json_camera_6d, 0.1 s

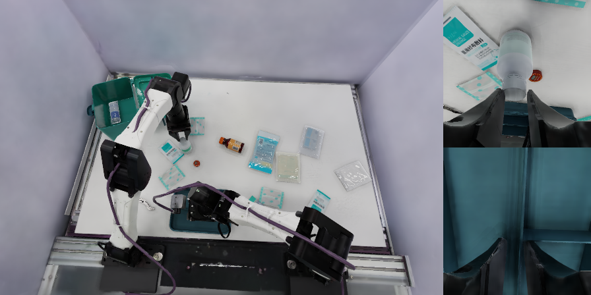R -63 232 817, -49 34 81, 4 -92 40, 17. L -149 -41 851, 0 38 93, 99 -16 6, 26. Camera 866, 0 -39 -92
{"right": {"position": [-0.063, 0.232, 0.817], "rotation": [-0.873, -0.224, -0.432, 0.036, -0.915, 0.402], "gripper": 0.017}, "left": {"position": [-0.149, -0.041, 0.851], "rotation": [-0.167, -0.913, 0.372, 0.986, -0.155, 0.062], "gripper": 0.026}}

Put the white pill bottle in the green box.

{"right": {"position": [-0.063, 0.232, 0.817], "rotation": [-0.873, -0.224, -0.434, 0.036, -0.915, 0.401], "gripper": 0.018}, "left": {"position": [-0.149, -0.040, 0.846], "rotation": [-0.176, -0.917, 0.358, 0.984, -0.165, 0.060], "gripper": 0.000}}
